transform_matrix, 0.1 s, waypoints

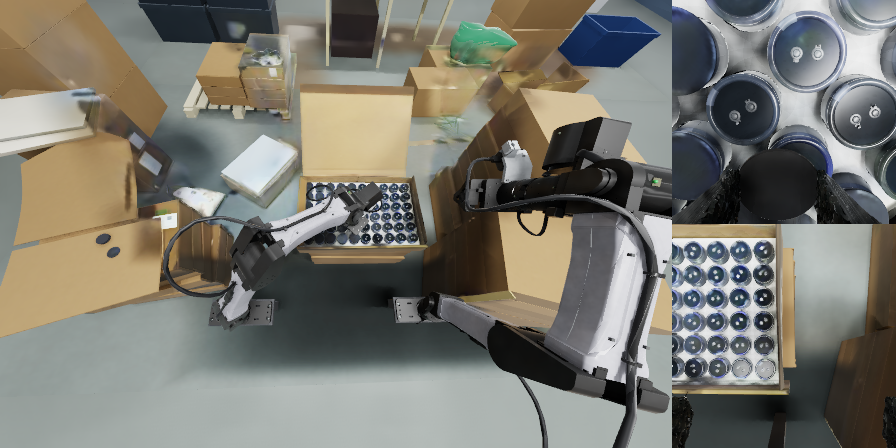R 273 -353 334, 43 3 -90, -1 -100 -4, 94. L 303 -72 76, 15 -12 -98, -69 -72 -2, 39. Camera 57 -1 752, 34 -1 -94, -2 -100 1
right matrix: 0.901 -0.009 0.433 0.273 -0.024 -0.999 0.028 -0.353 0.433 -0.036 -0.901 0.334; gripper: 0.094
left matrix: 0.703 -0.694 0.154 0.303 -0.683 -0.720 -0.123 -0.072 0.196 -0.019 -0.980 0.076; gripper: 0.039

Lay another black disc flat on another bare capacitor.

right matrix: 0.901 -0.008 0.434 0.273 -0.024 -0.999 0.030 -0.353 0.434 -0.037 -0.900 0.335
left matrix: 0.693 -0.707 0.139 0.298 -0.694 -0.707 -0.135 -0.078 0.194 -0.003 -0.981 0.080; gripper: 0.035
